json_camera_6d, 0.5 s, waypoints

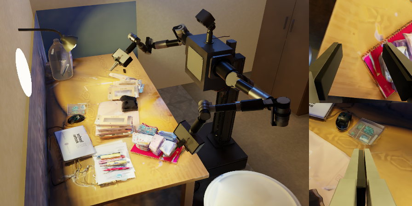R -324 -252 2190, -67 74 -7, -64 -52 57, 0. L 127 252 1538, -36 67 65, -60 -70 39, 34. Base. Head 0 41. Camera 1300, 0 -83 -56
{"right": {"position": [-0.324, -0.252, 2.190], "rotation": [-0.387, -0.428, -0.816, -0.636, -0.517, 0.573], "gripper": 0.000}, "left": {"position": [0.127, 0.252, 1.538], "rotation": [-0.714, 0.247, -0.656, -0.598, -0.702, 0.387], "gripper": 0.034}, "base": [0.000, 0.000, 0.000], "head": [-0.001, 0.717]}

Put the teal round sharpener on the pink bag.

{"right": {"position": [-0.324, -0.252, 2.190], "rotation": [-0.388, -0.427, -0.817, -0.636, -0.517, 0.572], "gripper": 0.000}, "left": {"position": [0.127, 0.252, 1.538], "rotation": [-0.714, 0.245, -0.656, -0.598, -0.702, 0.388], "gripper": 0.035}, "base": [0.023, -0.010, 0.003], "head": [0.000, 0.717]}
